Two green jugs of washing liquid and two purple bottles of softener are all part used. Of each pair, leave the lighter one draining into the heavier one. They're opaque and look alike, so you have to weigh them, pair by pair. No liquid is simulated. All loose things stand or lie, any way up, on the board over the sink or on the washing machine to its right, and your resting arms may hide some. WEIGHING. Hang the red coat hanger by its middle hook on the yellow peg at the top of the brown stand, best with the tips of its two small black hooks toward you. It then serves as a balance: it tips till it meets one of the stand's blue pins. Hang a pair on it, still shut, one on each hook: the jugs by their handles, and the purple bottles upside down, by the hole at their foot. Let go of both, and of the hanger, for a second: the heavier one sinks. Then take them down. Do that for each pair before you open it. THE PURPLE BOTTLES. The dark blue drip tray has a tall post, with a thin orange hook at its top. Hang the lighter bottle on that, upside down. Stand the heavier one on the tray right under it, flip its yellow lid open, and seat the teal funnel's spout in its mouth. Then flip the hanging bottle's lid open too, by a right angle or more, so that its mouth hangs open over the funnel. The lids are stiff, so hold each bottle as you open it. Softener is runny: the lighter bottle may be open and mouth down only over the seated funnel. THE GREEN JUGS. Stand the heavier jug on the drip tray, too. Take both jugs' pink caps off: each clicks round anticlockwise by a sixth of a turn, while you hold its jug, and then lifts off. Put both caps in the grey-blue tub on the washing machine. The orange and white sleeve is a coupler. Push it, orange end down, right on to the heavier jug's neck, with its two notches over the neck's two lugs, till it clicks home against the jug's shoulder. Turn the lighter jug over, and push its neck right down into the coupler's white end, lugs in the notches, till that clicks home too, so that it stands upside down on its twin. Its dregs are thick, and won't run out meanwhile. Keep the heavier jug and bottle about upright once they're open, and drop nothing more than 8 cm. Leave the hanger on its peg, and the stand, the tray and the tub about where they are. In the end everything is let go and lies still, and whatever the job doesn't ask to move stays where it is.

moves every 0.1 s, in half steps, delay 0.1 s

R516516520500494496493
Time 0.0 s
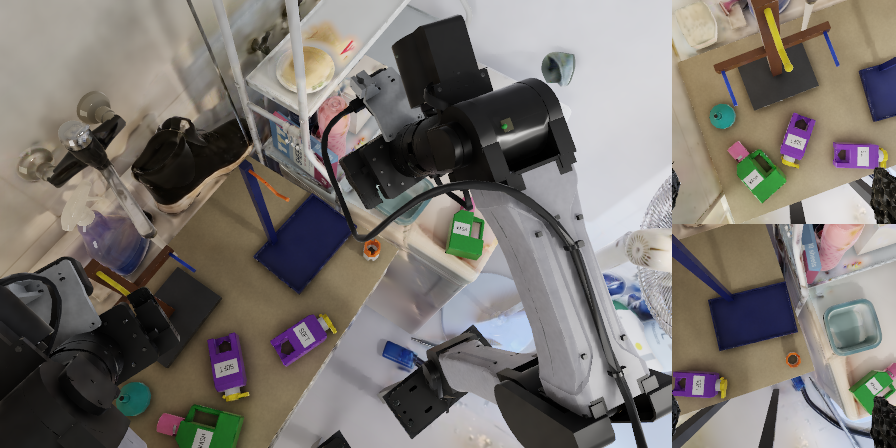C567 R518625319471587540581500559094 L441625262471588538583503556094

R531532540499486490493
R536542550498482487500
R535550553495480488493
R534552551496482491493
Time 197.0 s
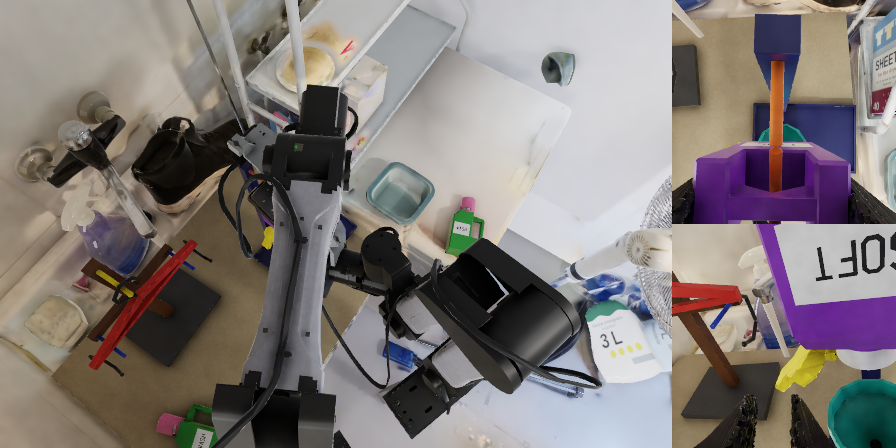C567 R481676306407518533537529589019 L480651319459586531563502578056

L502508496497500501529
L502508496497500501529
L502508496497500501525
L504508497
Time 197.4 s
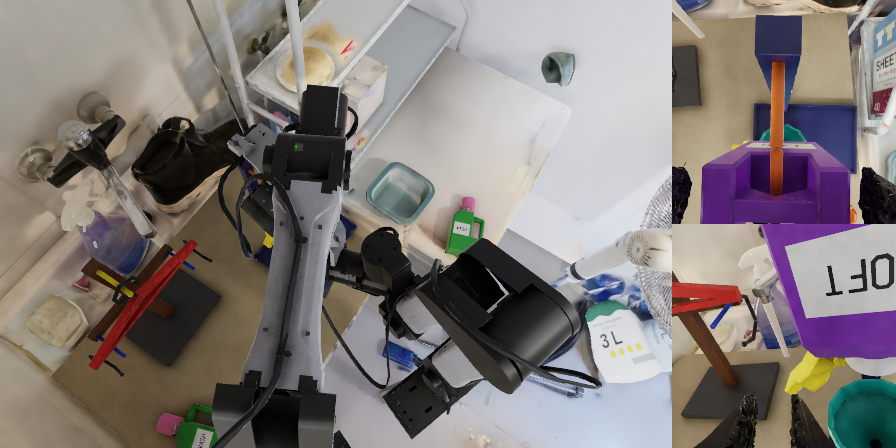C567 R481676306407518533537529589019 L480651319459586531563502578084

L504508497
L503506499
R503518499493502496500 L502510485493498501500
R504532497484502491500 L499512470487496499500
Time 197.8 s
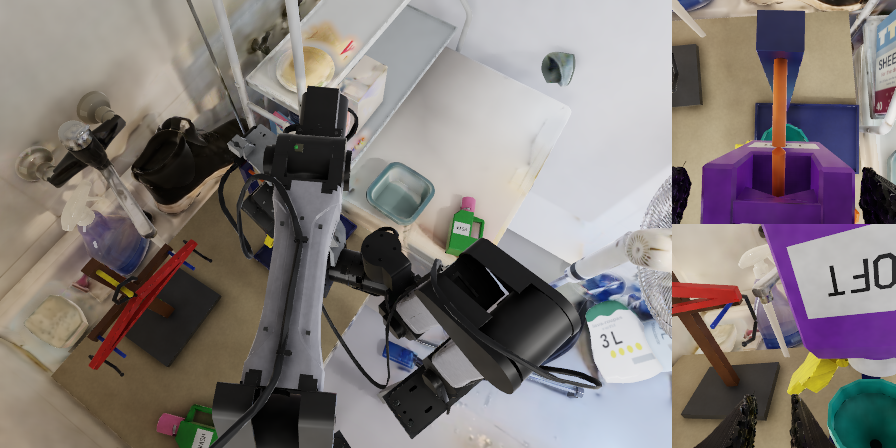C567 R481676306407518533537529589019 L480652319459586530563503578084

R506534497479502488500 L510482469491496500500
R506532497475504484500 L522452473498498499500
R506524497475504486500 L525442484
R507522495472504485500 L523434495510498499500
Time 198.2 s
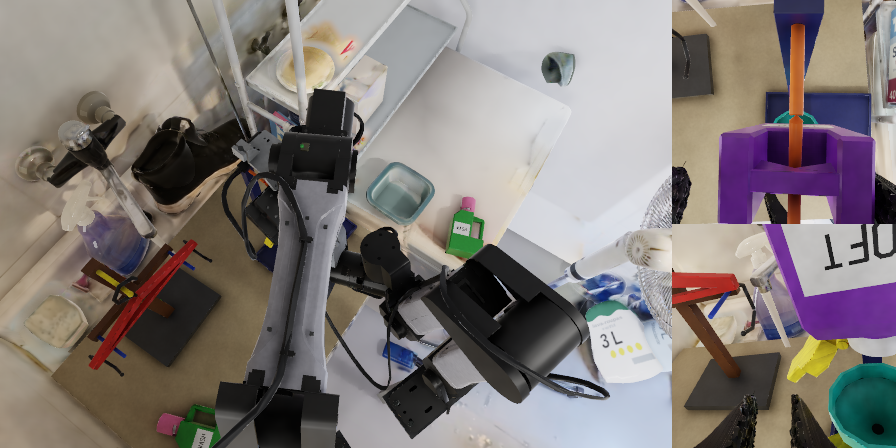C567 R482677305408523532538532587019 L483649316459587527564506577084

R510526499466506479500 L518440496510498499500
R515526497462508474500 L509458496507498499500
R520524493461510472500 L505472496
R529536484456510469500 L500484496
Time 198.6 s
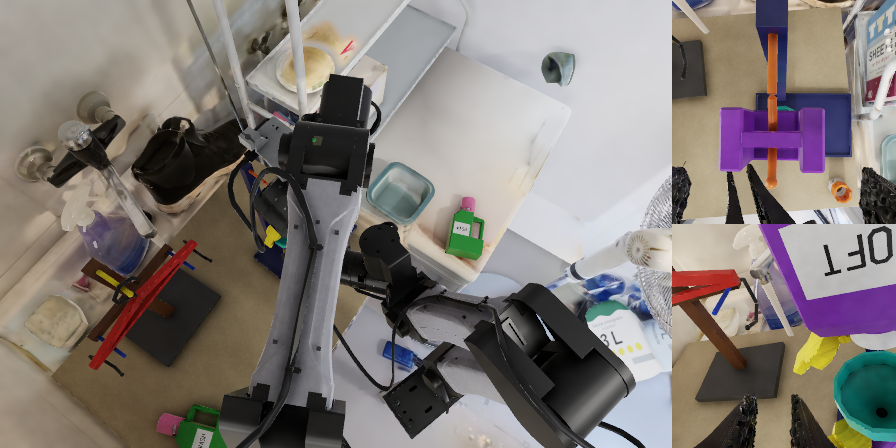C567 R483676304410530531540537584019 L486644316459586530564503577084

R537542479453512465500 L499484497
R544540474451512464500 L500484500
R550534471454514463500 L500484500
R559528464454514463500 L503488504
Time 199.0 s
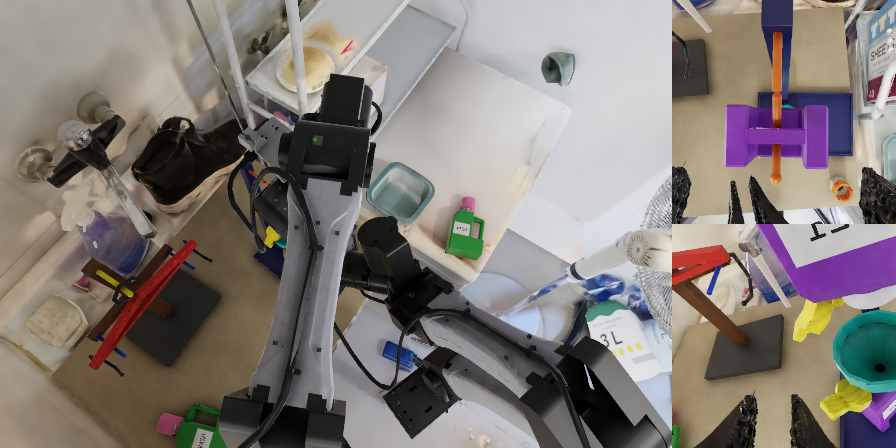C567 R486676302415544528548543577019 L485643316459586530563503577084

R565526456454514463500 L506496506502502496500
R568522451454514463500 L506498489501506494500
R569520445456512464500 L506502473500508491500
R562518450461510467500 L496510445498510487494
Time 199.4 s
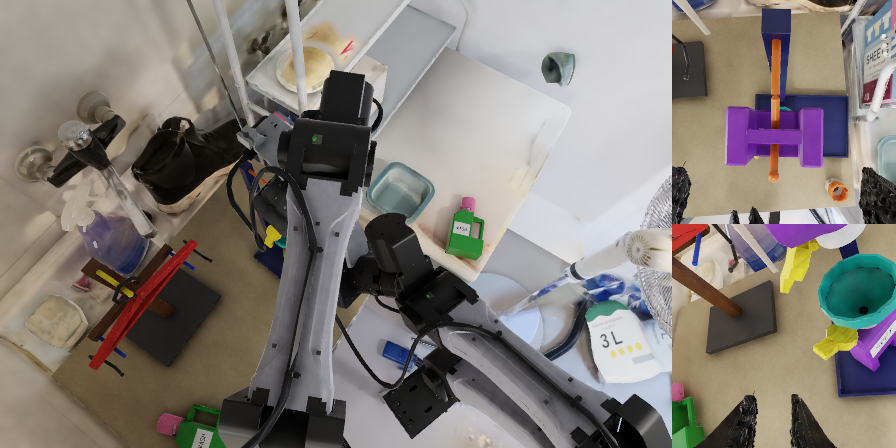C567 R495676296423560524558548566019 L486643315459586529563504577084

R554514457467508473500 L487506424500510484494
R546510462472506476500 L483494420506510481500
R534508471480504482500 L484486450511508483500
R529500477484504484500 L480504462509506487495
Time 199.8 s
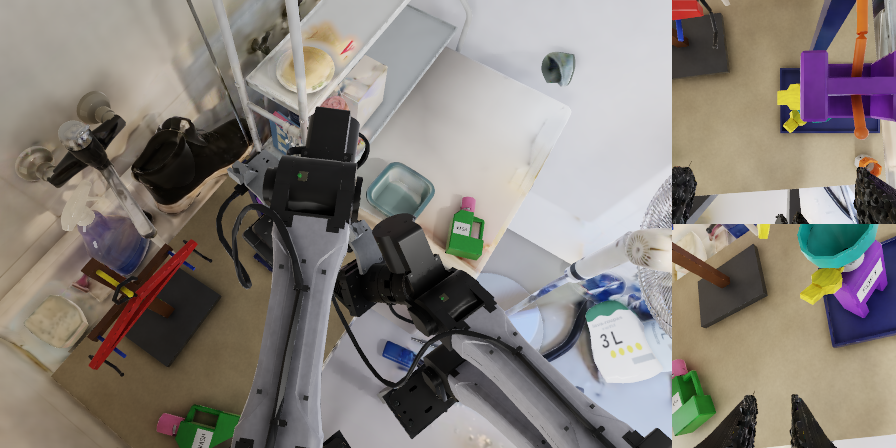C567 R501677292430569520565549558019 L482645301464590525564505576078

R528498479487504486500 L475526466505504487495
R529490481487504486500 L463542455501502487500
R522492485491502488500 L471524470504504489500
R522492485491502488500 L472520476509502489495
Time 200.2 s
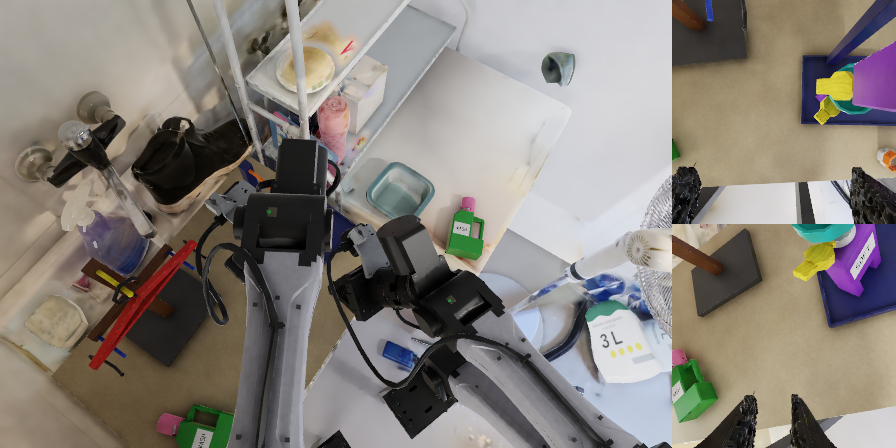C567 R504676290433572518568549554019 L476651293466592519562506578074

R523494483490502490500 L470528476509502489495
R524490481490502490500 L458544465504498489500
R520490484491502491500 L469530478506500489500
R519492483491502491500 L472528480509500491495
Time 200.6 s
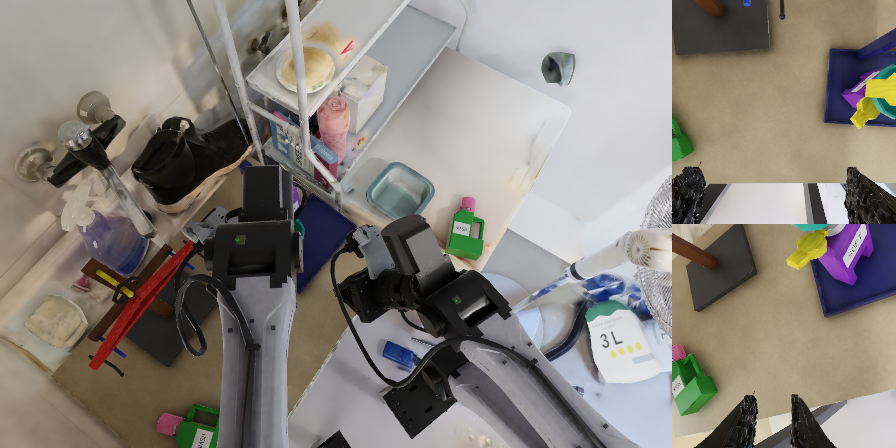C567 R506675288435574517570549552019 L469658286468594514559508580070

R519494483491502491500 L472532476509500491495
R520492484491502491500 L462542461508496490500
R518492487491502491500 L469530474508498493500
R518492487491502491500 L472532476513500493495
